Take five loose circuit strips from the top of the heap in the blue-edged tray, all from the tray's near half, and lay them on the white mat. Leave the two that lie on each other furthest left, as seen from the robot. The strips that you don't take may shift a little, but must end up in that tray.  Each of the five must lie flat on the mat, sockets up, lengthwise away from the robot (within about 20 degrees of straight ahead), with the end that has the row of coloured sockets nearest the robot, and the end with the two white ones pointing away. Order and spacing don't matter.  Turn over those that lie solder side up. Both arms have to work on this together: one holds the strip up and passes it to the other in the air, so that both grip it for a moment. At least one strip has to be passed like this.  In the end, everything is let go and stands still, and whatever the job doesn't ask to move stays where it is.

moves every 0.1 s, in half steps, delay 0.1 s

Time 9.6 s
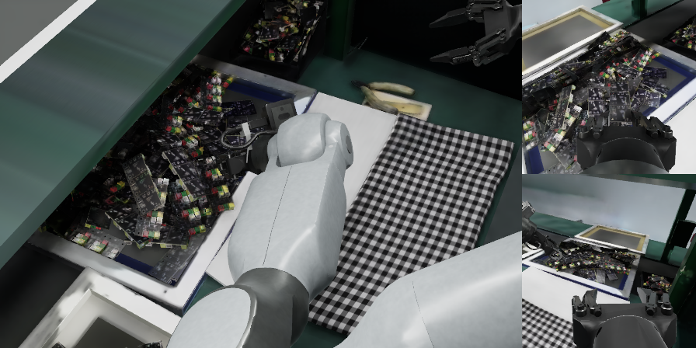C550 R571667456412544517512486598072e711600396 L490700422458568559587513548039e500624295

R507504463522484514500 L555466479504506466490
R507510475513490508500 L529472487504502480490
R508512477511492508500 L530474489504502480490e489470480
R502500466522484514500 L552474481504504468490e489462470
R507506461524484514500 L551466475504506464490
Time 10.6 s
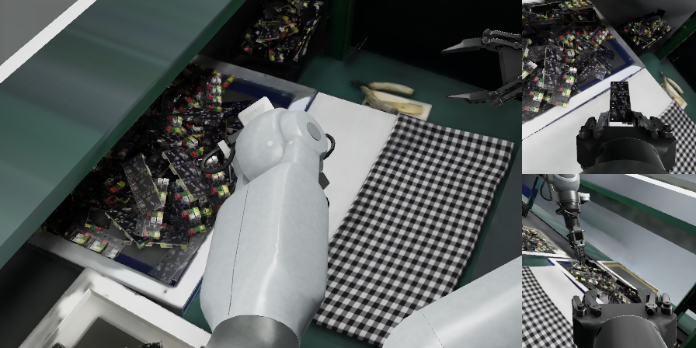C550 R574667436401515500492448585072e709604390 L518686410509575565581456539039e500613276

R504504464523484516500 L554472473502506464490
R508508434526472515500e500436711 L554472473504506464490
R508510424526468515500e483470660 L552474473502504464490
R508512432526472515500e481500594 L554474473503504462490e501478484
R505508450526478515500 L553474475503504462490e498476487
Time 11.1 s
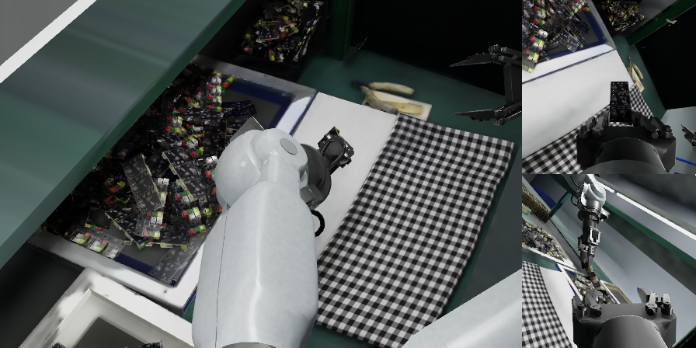C550 R574666428401502489491430571072e710598417 L532679404534567566565432534039e501609269

R504506458524480514500 L550478472502504464490
R503500462523482516500e487522528 L552476473502504464490
R503502460523482516500e483518540 L554478471501504464490
R504504456526480515500 L556476472503506462490e496488497
R502504458526480515500 L554476471503506462490e493484505
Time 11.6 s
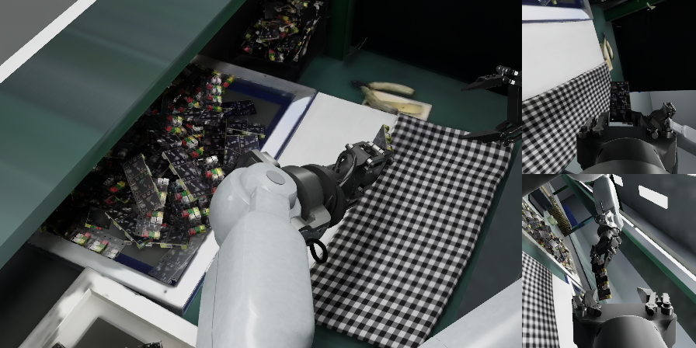C550 R576667414405492468491413548072e706604426 L548671396560546566536411528039e502607266

R495500459525482517500e476512553 L550478470501504464490
R491498458525482517500e469506568 L551476475502504464490
R496500465515486509500 L531488485502504478490e484480520
R484498475507492505500 L525490486499502482490e486484520
R475498471507494505500e483512525 L527484487502502480490
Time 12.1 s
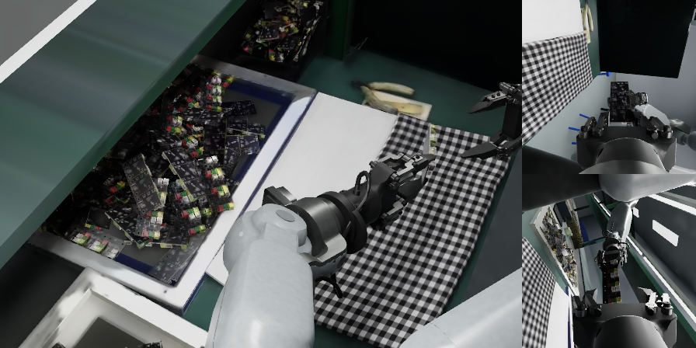C550 R575667405412489454496405529072e701607435 L561666390573525564510404525039e500603268

R472494473507494505500e483512525 L531488483502504480490
R484496479504494503500 L522492492501502486490
R484496487 L507498497e484480521
R482496489 Le479470527
R481494491
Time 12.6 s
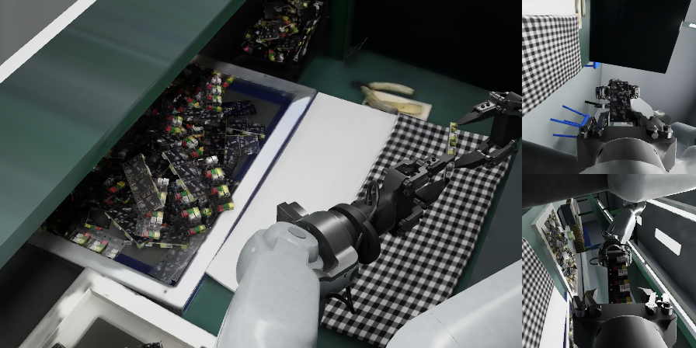C550 R570667400414489451498403525072e699610437 L566663387576515563499403525039e498602271

R485496491
R487498494 L497498504e486476524
R489498494 L497498504e480468531
R489496494
R489496494
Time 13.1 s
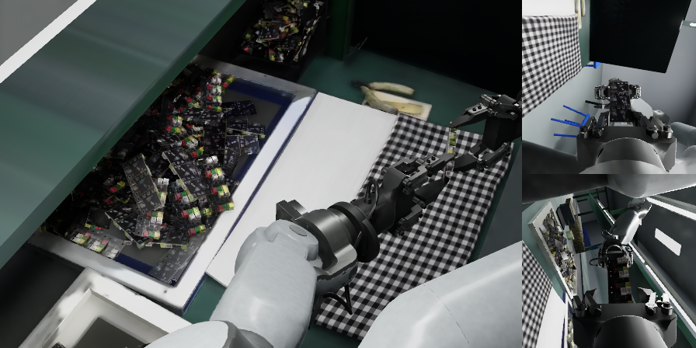C550 R567666398414489450498403525072e698612437 L566663387576515563499403524039e495597275

R491496494 Le484470530
R494498497 Le484470532
hold
hold
hold
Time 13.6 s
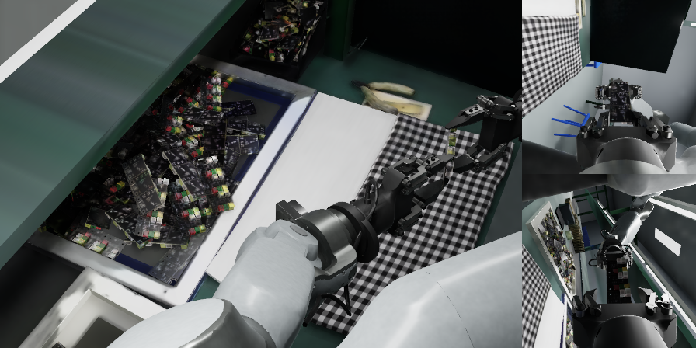C550 R565666397414489451498403525072e698613436 L566663387576515563499403525039e493594278

hold
hold
hold
hold
hold
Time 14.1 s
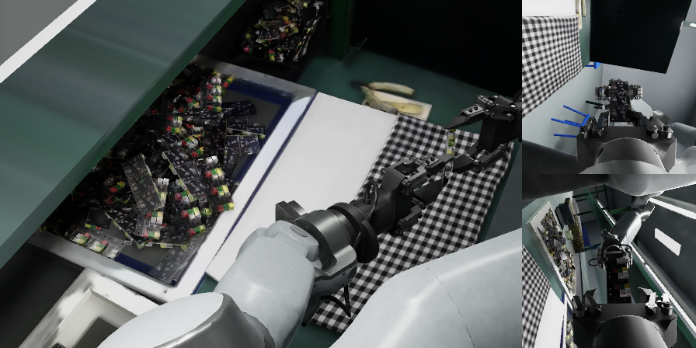C550 R565666397414489451498403526072e698613436 L565663387576515563499403525039e493594279

hold
R500500500500500500460
R500500500500500500460
R500500500500500500460
R500500500500500500460
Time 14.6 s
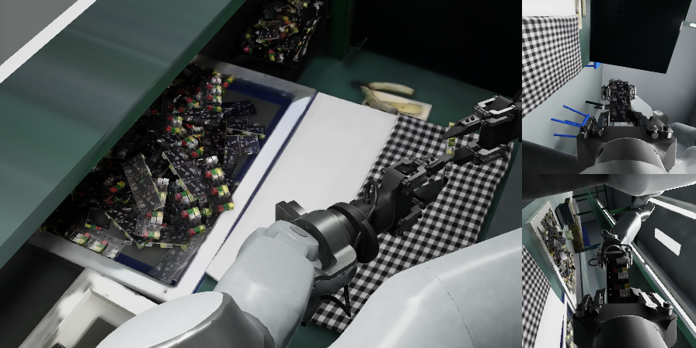C550 R565666397414489451498403526040e698613436 L565663387576515563499403525039e493593279

R500500500500500500462
R500500500500500500462
R500500500500500500462
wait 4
L500500500500500500514
L500500500500500500513
L500500500500500500511
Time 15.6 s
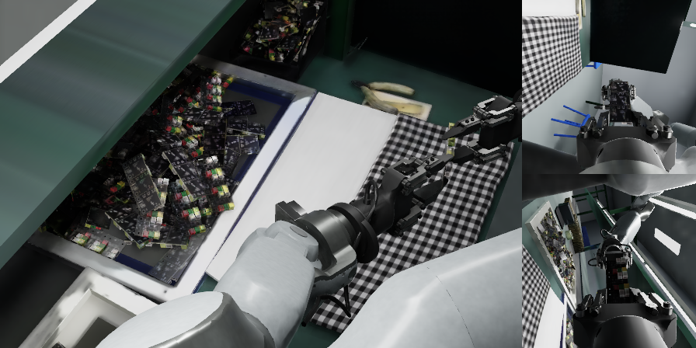C550 R565666397414489451498403526039e698613436 L565663387576515563499403525044e493593279

hold
hold
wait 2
R519508520494504497490 L472502487499500506500
R536516539489508492490 L446502474499500514500
R536522537492508490490 L443504478499498514500
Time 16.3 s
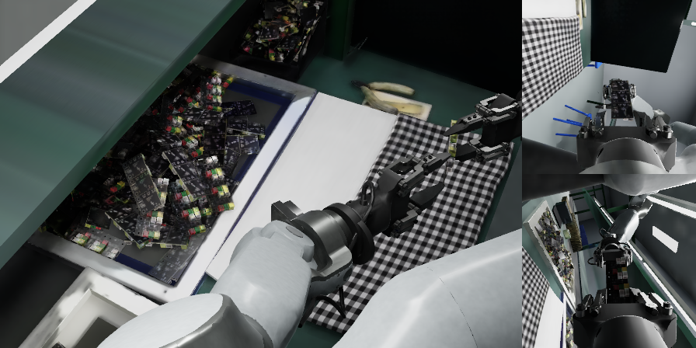C550 R567666400413488453498404529039e699613436 L562663385576517562502403525050e493591278

R514522533486512487490 L450512493498496520500e496452501
R493526537477518484490 L451522503498496532500e492442513
R485528536473522483490 L452524510497498538500
R482528533473522483490 L457524513498498536500
R480524531473522483490e504504487 L457522513499498536500
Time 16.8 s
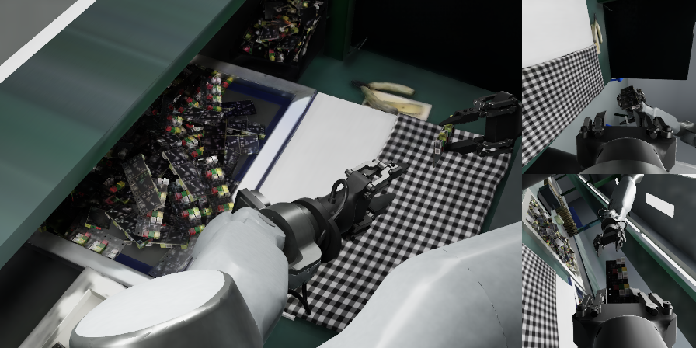C550 R568673410405493469491412546039e701611433 L549668386567537564526407527050e493580275

R480522531473522483490 L457522513499498536500
R481524529475522483490 L457522515499498536500e499468508
R481524529475522483490 L459522515499498536500e498472510
R481522529472520485490 L459524511498498536500
R481522529472520485490e511510463 L459522511498498534500
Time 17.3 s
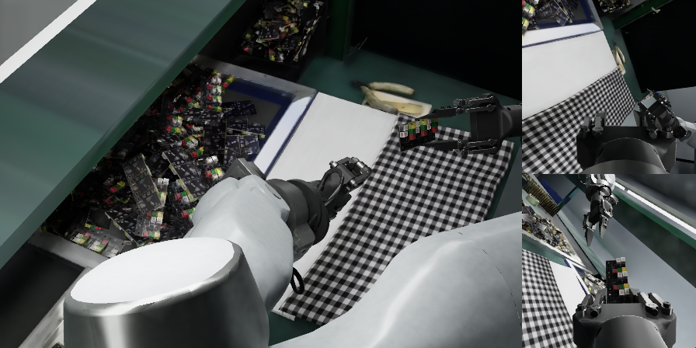C550 R562680419401504490490428569039e702612429 L537674390548558566555422529050e493574276

R478524531473522483490e513514452 L459522513500498535500
R477518538474524485490 L459524515499498536500
R479518537474522485490 L461524513498498536500
R477520535475522483490e506518458 L463522514498498534500e496506509
R476518530474522485490e504524444 L461522513498498534500e496512509
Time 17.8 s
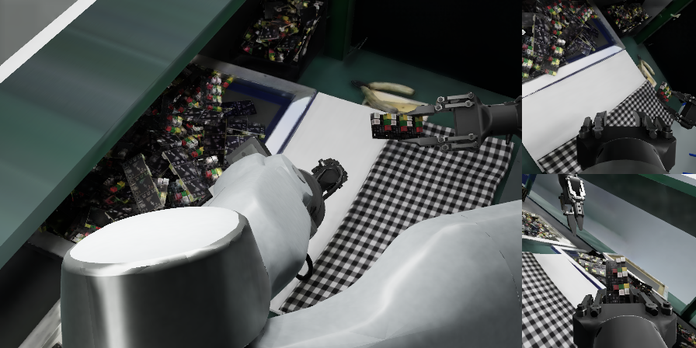C550 R557688428402521507495449586039e703614423 L525681393524572566577445532050e493571279

R475514538474524487490 L463522516500498535500
R475516538474522485490 L463524516499498536500
R475514538474522485490e491536460 L465526514498498534500
R473514536476522486490e487544451 L465526512498498534500
R474512540476524488490 L463526512498498534500e490526533
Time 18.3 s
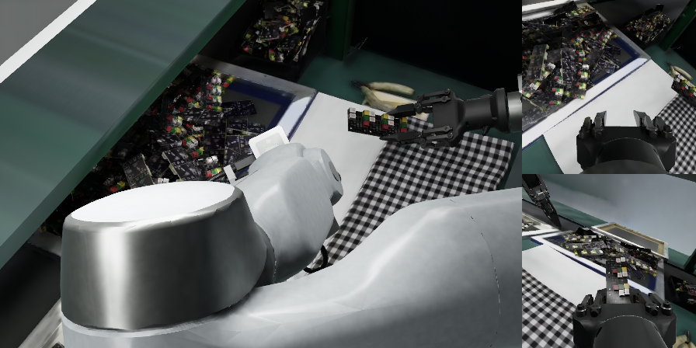C550 R553696436410540518507471596039e702622414 L512687398496576565590474535050e491573286

R473512538474524487490 L464528510498498534500e492532533
R471514539474524485490 L463528516498498534500
R469512539476522488490 L458528517498498534500
R466512541476522488490e448572472 L457530515498498536500
R468528541476522488490e437576476 L452540518498496534500
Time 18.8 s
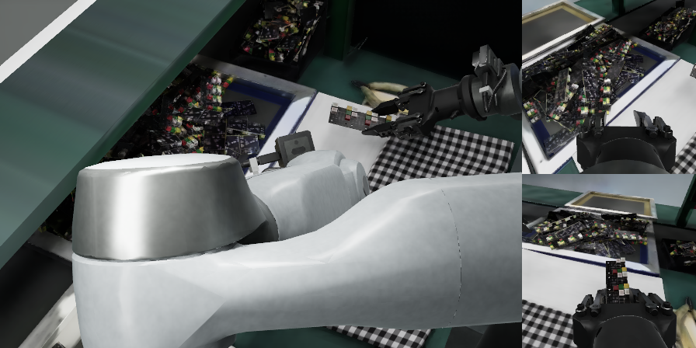C550 R548703445423560524525493597039e694635408 L501692402470571564593506537050e489579297

R465532538479520492490 L456542520499498530500e500556547
R476528530487514494490 L465532514498498522500e502546525
R484522520496508499490 L477528516498498510500
R490526510 L482526521
R495532503e494502521 L480524519
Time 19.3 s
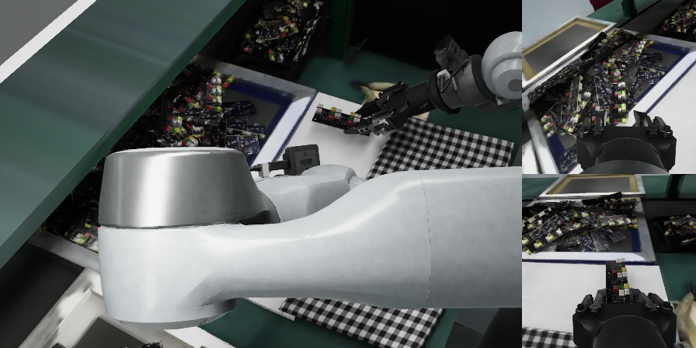C550 R543711451430567525536503593039e683647405 L493700407456564563589524538050e488589307

R495526503e495500526 L483520513
R499520504 L488516512
R499516504 L490516508
R497512504 L493512507500498502500
R497510504500500498490 L493510507
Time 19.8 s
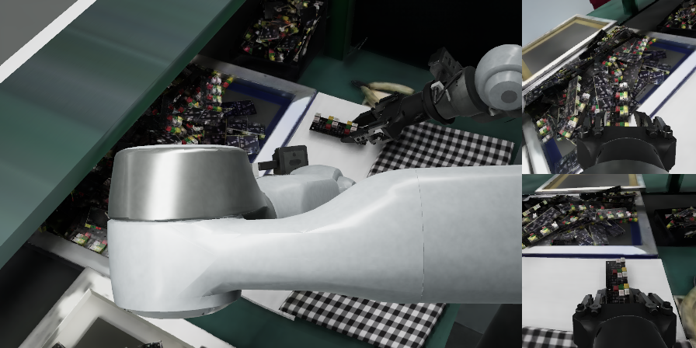C550 R542716451430567525536503593039e682648408 L490704410456564563589525538050e489591310

R497508504 L495510507
R497510504 L493510505
R500512502 L493510505
R500506502 L495508503
L498504502e501510494
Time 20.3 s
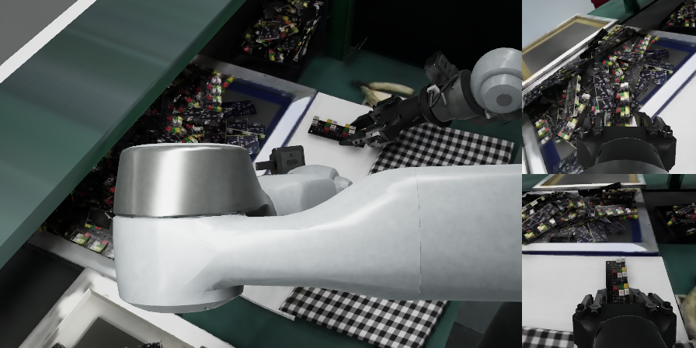C550 R542719452431568525536503593039e681649408 L488706412455564562589525539050e489593312

hold
hold
hold
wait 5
R500500500500500500516 L498504500500502498500
R500500500500500500516 L498510500499504494500
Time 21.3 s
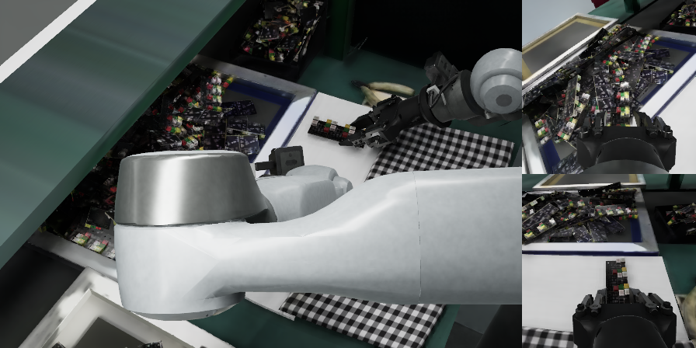C550 R542719452431568525536503593039e681649408 L488707412455564562589525538050e489594311

R500500500500500500514 L494508499
R500500500500500500505 L492506499499500494500
L494506501499502492500
L490502500
R500496500 L490502500499500496500
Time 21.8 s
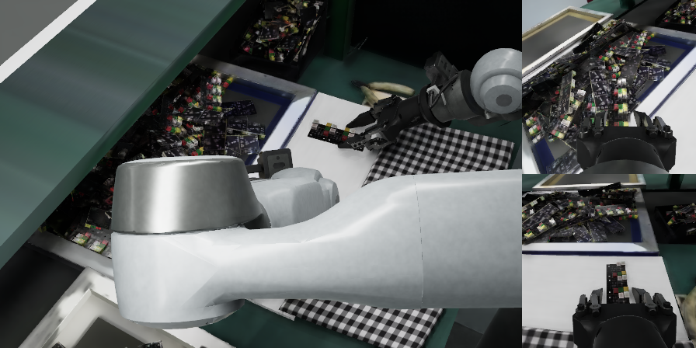C550 R542719452431568525536503593054e681649408 L488709412461567563591520536050e489594309

R502492498 L494506501499502492500
R504490499 L489504502
R506490501 L490506500499500496500
R506490501 L496508501499502492500
R506490501 L494506501501502494500
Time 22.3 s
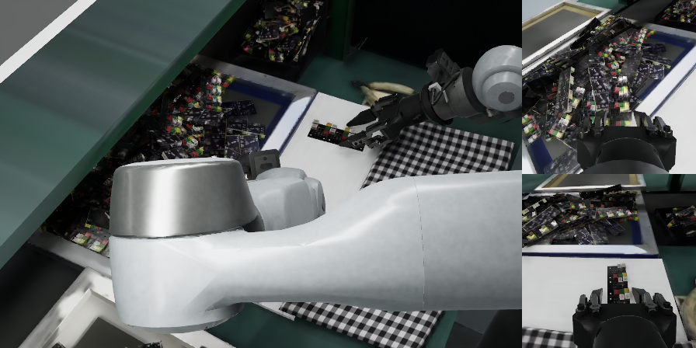C550 R542717452431568525536503593054e682648408 L487711412466570563593515534050e489593309

R506490501e508492514 L490506500501500496500
R506490501e509490516 L493508503499500496500
R505490497 L494510501499500496500
R505490497 L497510504
R507492497 L499510504
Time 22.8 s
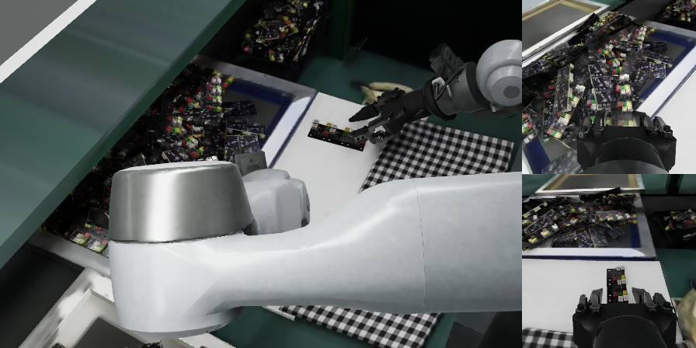C550 R543714452431568525536503593054e683647410 L486713412469571563594511533050e489594308

R506492501 L501508506
R504496501 L499504506e501510496
R504498503e504494511 Le501508494
Re504494511
hold
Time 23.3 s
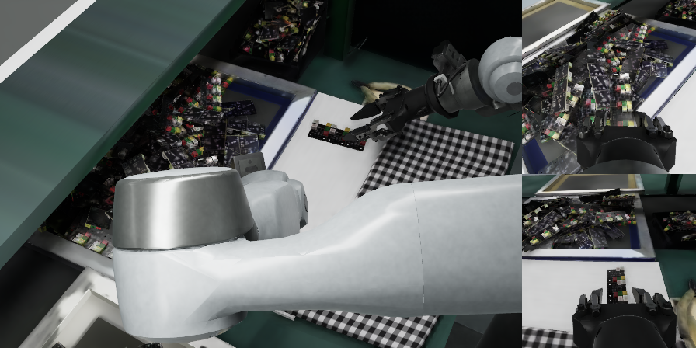C550 R543713452431568525537503593054e684646410 L485715413469571563594511533050e489596308

hold
hold
L500500500500500500460
L500500500500500500460
L500500500500500500461
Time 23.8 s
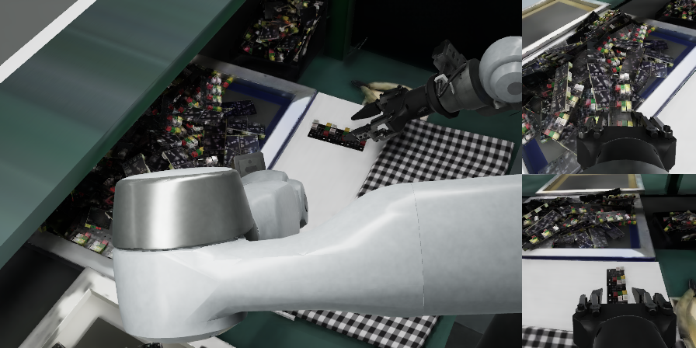C550 R543713452431568525536503593054e684646411 L485715413469571563594511533039e489596308

L500500500500500500462
L500500500500500500462
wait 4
L507474493
L513448486
L532444481501488494490
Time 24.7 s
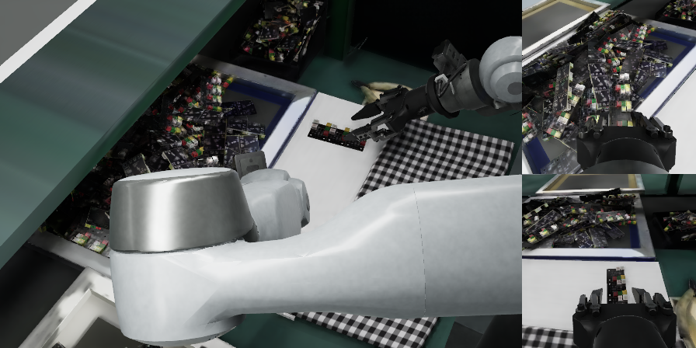C550 R543713451431568525536503593054e684646411 L486712412469571563594511533039e489595306

L553456475502478488490
L549476487502488490490e503512470
L547488488502484488490e505528472
L551492477502472486490
L572494474503470482490
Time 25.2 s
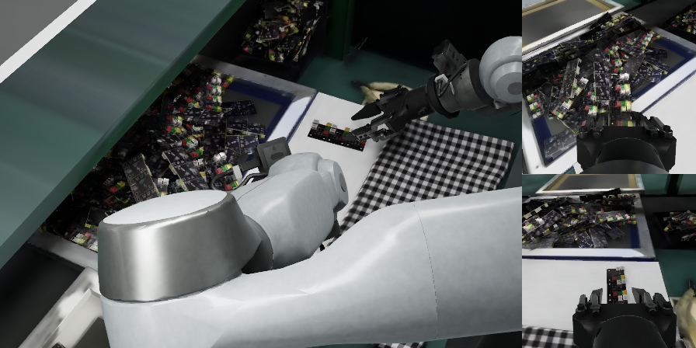C550 R543713451431568525536503593054e684646411 L494704406464573558587504550039e489595299

L571496476503470482490
L569500476503470482490
L569504476503470482490e516556489
L567516478503474484490e520564491
L558526480502476486490
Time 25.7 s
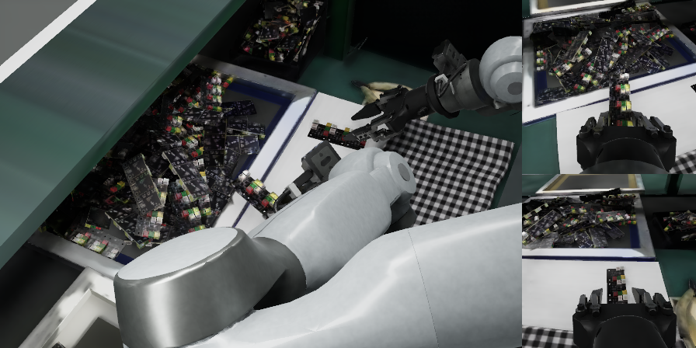C550 R543713451431568525536503593054e684646411 L509705400459577549569491572039e492605297

L544524484500482488490
L525524494501492494490
L509526497
L505528497
L504524499
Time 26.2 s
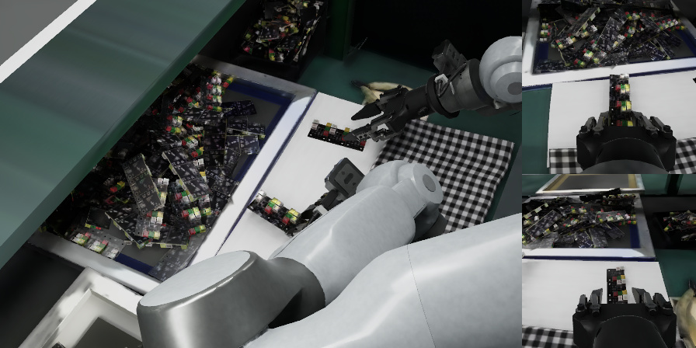C550 R543713451431568525536503593054e684646411 L517711397459579545560486579039e495614298

L504518501e507518495
L502516498e507516493
L500512498
L500510500
L502512500
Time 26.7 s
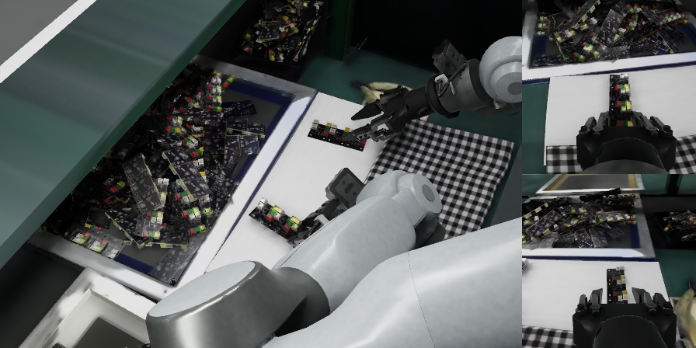C550 R543713451431568525536503593054e684646411 L517715397459579545560486579039e496617298

L504512501
L502508498
hold
hold
hold
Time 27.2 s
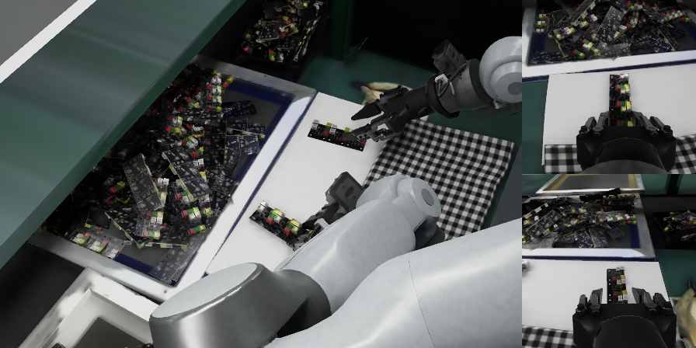C550 R543713451431568525536503593054e684646411 L517717396459579545560486579039e497618298

hold
L502500500500500498516
L500500500500500498516
L498500500498500500514
hold
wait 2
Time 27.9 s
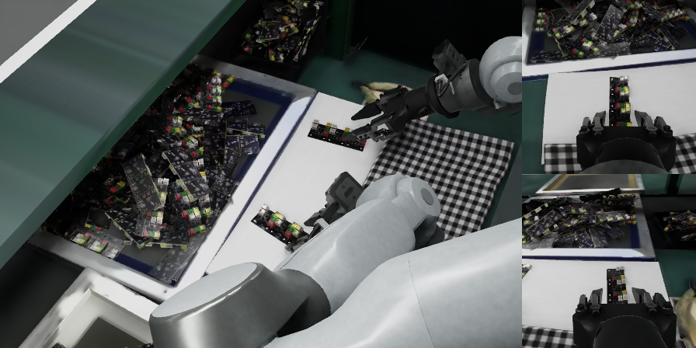C550 R543713451431568525536503593054e684646411 L517717396459580545560486579054e496617298

hold
L493468505500502502500
L486434508499502504500
L469436525500508510500
L455458537499512516500e493486503
L449474535499512518500e497494506
L447480535499510516500
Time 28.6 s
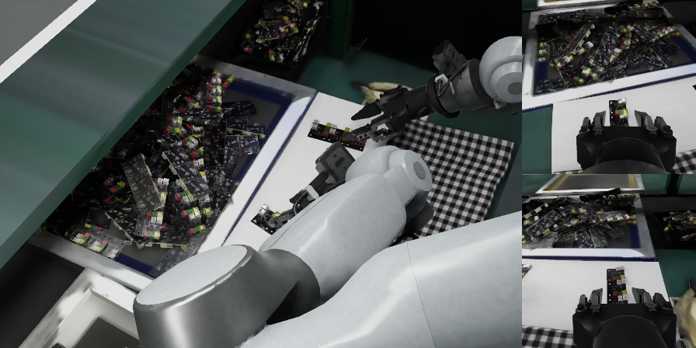C550 R543713451431568525536503593054e684646411 L510706401455577546566493575054e494612299

L442482538499512518500
L436482539498514520500
L462492522498508512500
L459492523498508512500e501502504
L451490534497512516500e501502508
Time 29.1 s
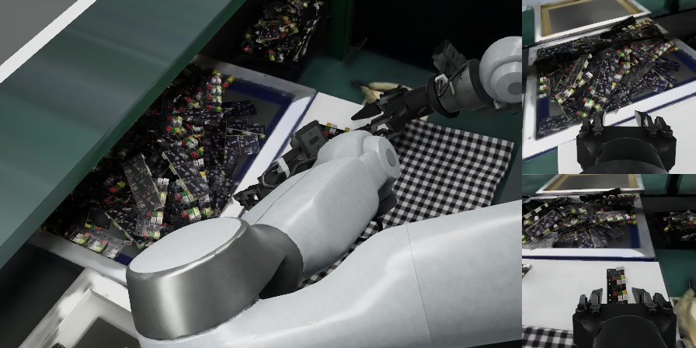C550 R543713451431568525536503593054e684646411 L497702410450571550573504568054e492608302

L438486538498512520500
L461490525498508514500
L457496525498508512500
L449498535498510514500
L439494536497510516500e501504514
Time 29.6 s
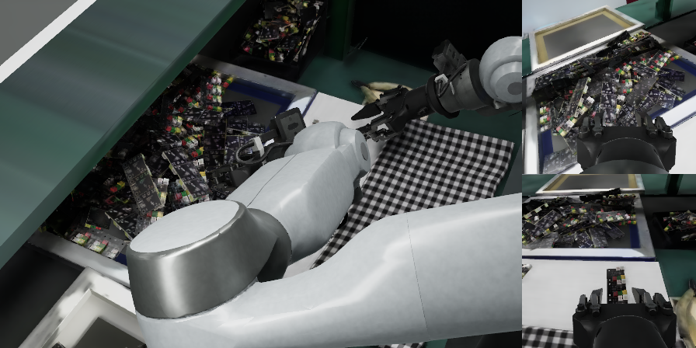C550 R543713451431568525536503593054e684646411 L487700417447565554578513561054e492607305

L459496527498508512500e503508507
L468510519
L478516522500502502500
L476514520
L481514515500500502500
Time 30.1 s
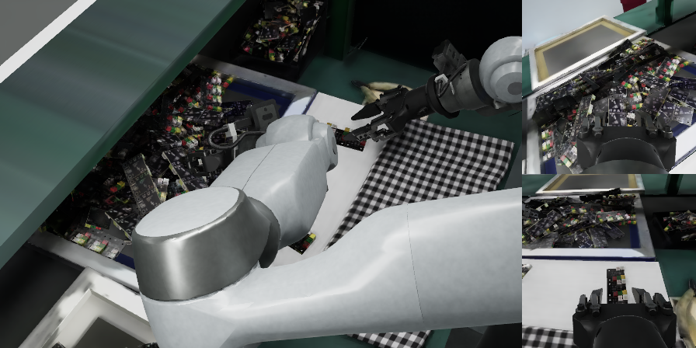C550 R543713451431568525536503593054e684646411 L476700425444561556580521557054e492608309

L486512512
L490510512500502502500
L490508510
L495508507
L497510506e504514501
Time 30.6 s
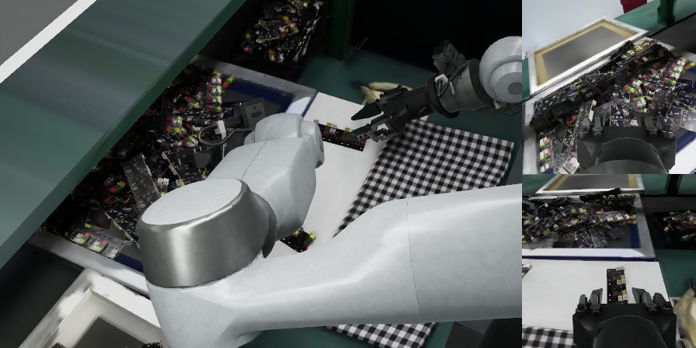C550 R543713451431568525536503593054e684646411 L472702428444560556580522556054e493609312

L497510506e504514501
L495508505
L495504505
L500504502
L504504501
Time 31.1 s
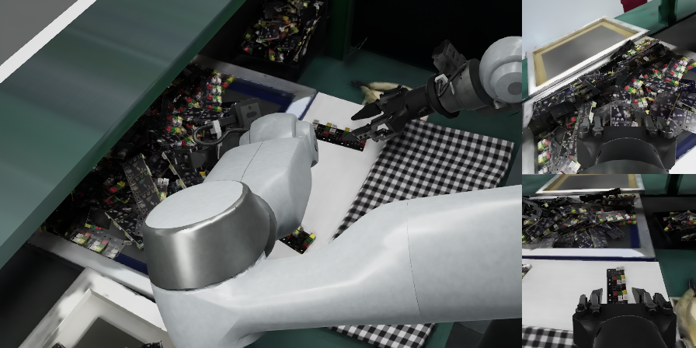C550 R543713451431568525536503593054e684646411 L470703429443560556580522556054e494611313

L504502501
L504502501
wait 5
L500504502498500502500
L497508504
L493510503
L492512499498500502500
L494512501
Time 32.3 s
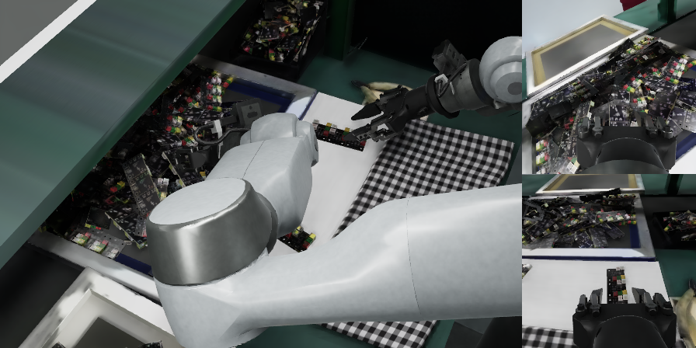C550 R543713451431568525536503593054e684646411 L470705430443561556580523556054e494611314

L495512503
L494512501498498502500
L492510501
L494510501
L492512499498500502500
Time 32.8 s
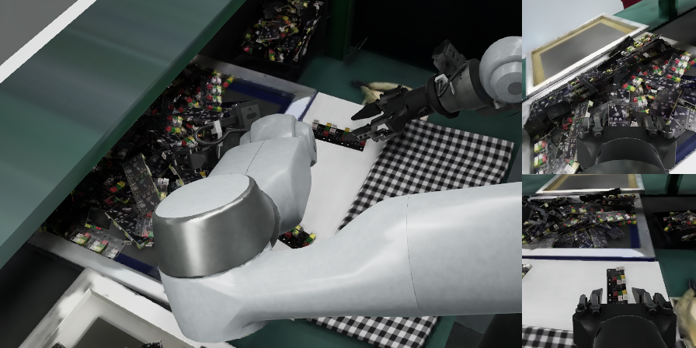C550 R543713451431568525536503593054e684646411 L469707431442561555579525556054e495613317

L494512501
L496512501e506516499
L494510501e507518497
L492512501
L488508500
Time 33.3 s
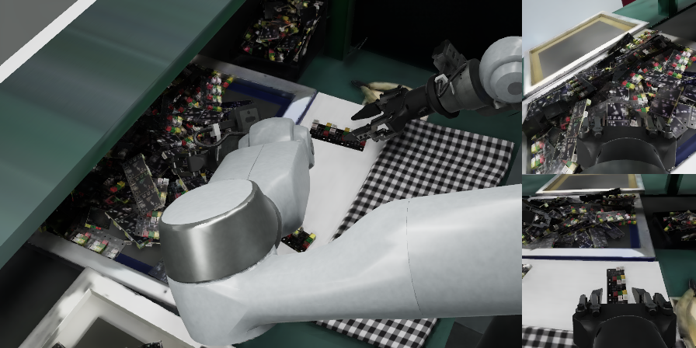C550 R543713451431568525536503593054e684646411 L468710432442561554579526555054e496615317

L494504501
hold
hold
hold
hold
L500500500500500500460
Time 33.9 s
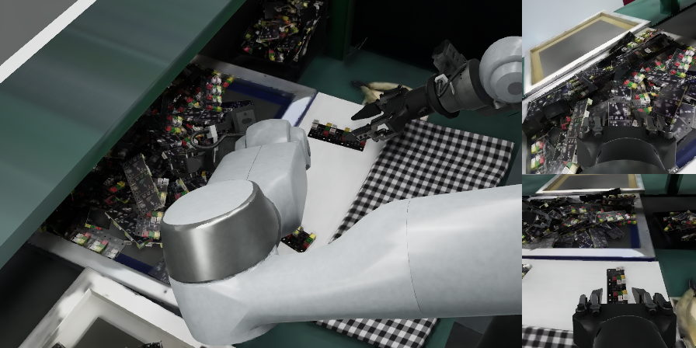C550 R543713451431568525536503593054e684646411 L467711432442561554579526555054e496616318

L500500500500500500460
L500500500500500500460
L500500500500500500462
L500500500500500500462
L500500500500500500462
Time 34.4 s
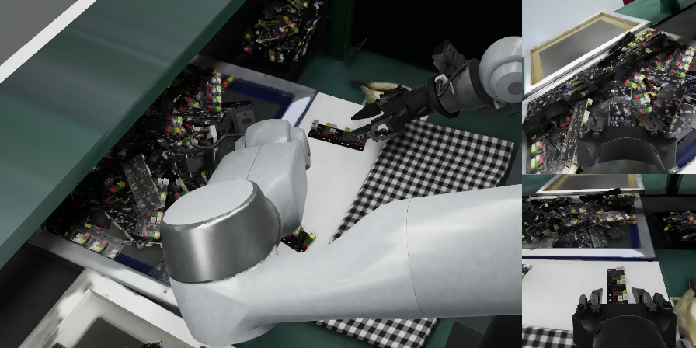C550 R543713451431568525536503593054e684645411 L467711432442561554579526555039e496615317

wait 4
R505462495493500503518 L509474496
R508424487489500504518 L518446491
R510424488484498511512 L536432494512500490490
R509446481475498516500e538454527 L549434497524498482490
R517468487473500513500e538448537 L554452494527498476490e503512429
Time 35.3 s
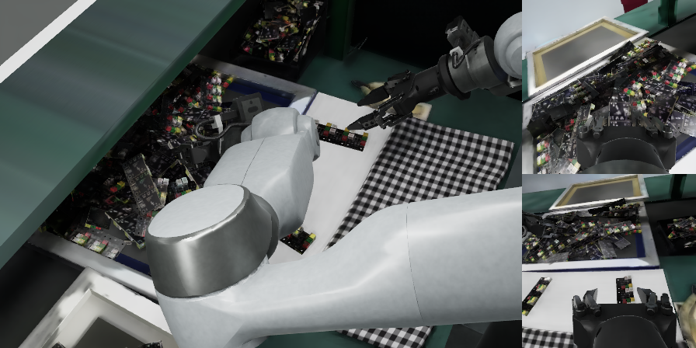C550 R544701447426566516535517592071e688642411 L472701430444560557580520557039e494613311

R517472487475498514500 L558460496529500475490e509522430
R515474484473498513500 L554468494529498475490
R515478486471500513500e527458521 L554470495527498474490
R515476486471500513500e525454529 L553470497529498475490
R517482483474498511500 L552472495529498475490
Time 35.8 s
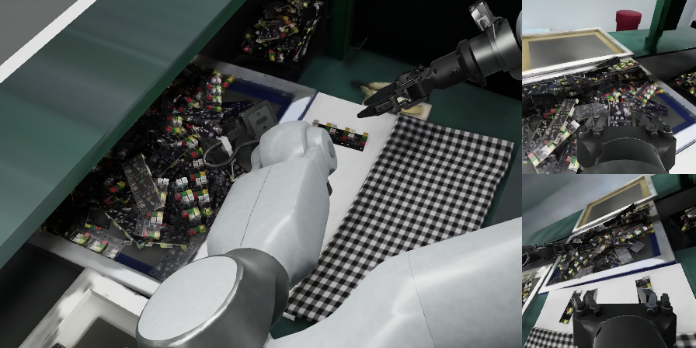C550 R546693442418557501530543585071e695632415 L483692429455556570580490560039e495615297

R515480484473500513500 L552474493527498474490
R515480486471500515500e516468513 L550472493527498474490e526532448
R513478486471500515500e515466521 L552472495529498475490e530534448
R515482482472498511500 L550472493529498473490
R513480482471500513500 L552472493527498472490
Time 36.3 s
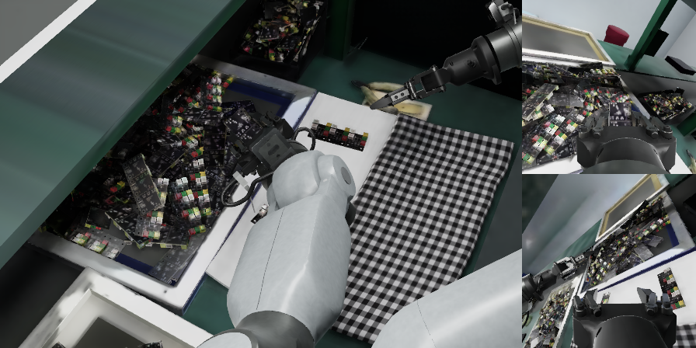C550 R548685436410541484520570569071e699624419 L497684428466543584571453553039e502622283

R513480484471500513500 L546472494527496474490
R513480484471500513500e506484511 L552472495529498475490
R513478486471500515500e505482517 L550472493529498475490e537534466
R514482478471498513500 L548474492527498474490e538536468
R512482480471498513500 L548474492527498474490
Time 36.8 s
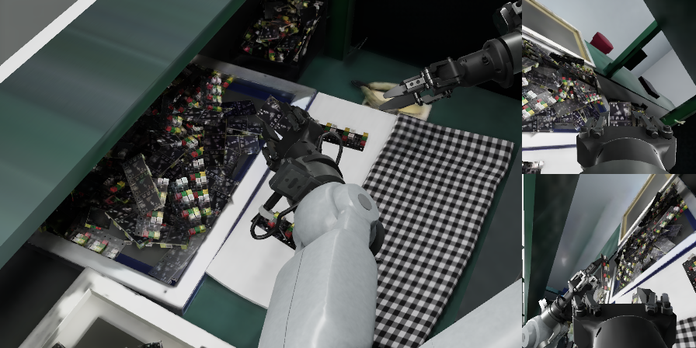C550 R551677431406522475508588547071e701622420 L509676427472526592556426538039e509629275

R510478477469500515500 L546472494527498474490
R509478481469500515500e498496512 L546474494527496474490
R508478479471500515500e496494520 L546472494527496474490
R508480477471498513500 L552472495527498474490e554546483
R503478474469498515500 L550472495529498475490e562548483
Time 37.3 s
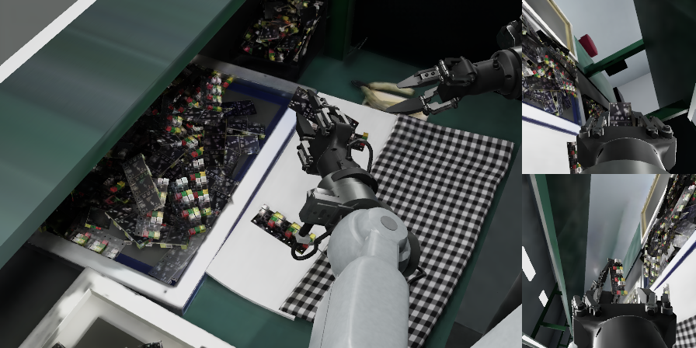C550 R553670425404501471494597522071e700622421 L520668425474508596536408517039e518637270

R496474475471498515500 L548474494529498473490
R480480478478500510500e485516518 L540478495525498476490
R469484482486500508500e484516523 L533482496520498481490
R469488478493498505500 L527486497517498485490e550532495
R481494491 L515494497510498492490e542524493
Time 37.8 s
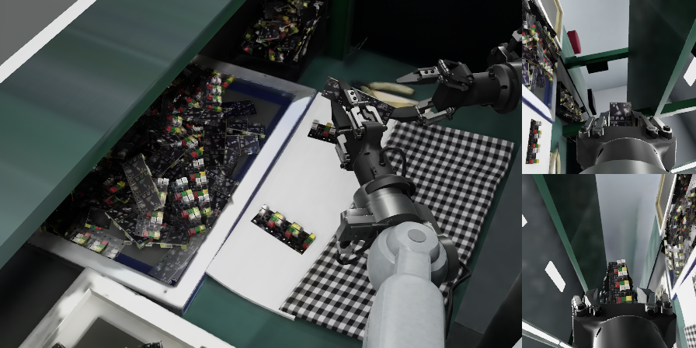C550 R549665420405486471484599502071e697626423 L531662424472490596517402495039e529646269

R485494495
R482496497
R481494494e490508508
R485496495e492506509
R489498494 Le515506495
